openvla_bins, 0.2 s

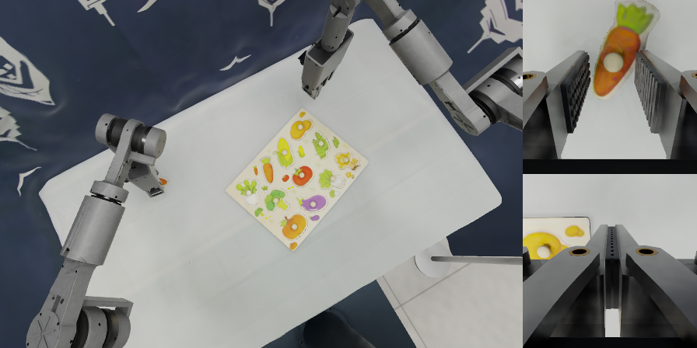R 127 -198 834, -1 23 97, 67 -72 18, 0. L -258 15 835, -8 26 96, -38 -90 21, 30. Camera 838, 0 -23 -97

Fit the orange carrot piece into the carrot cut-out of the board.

128 128 128 128 128 128 0 128 128 129 128 128 127 84
